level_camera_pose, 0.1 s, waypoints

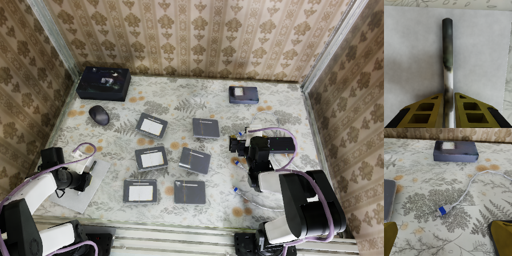R 228 801 459, 2 45 89, 100 -3 0, 93. L -396 866 310, 8 93 36, 97 1 -26, 8. Camera 884, 1 85 53, 100 -1 0
R557700365502545589600497500093 L401716328508593536597501474008

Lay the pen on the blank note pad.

L402716328511592537596499473000
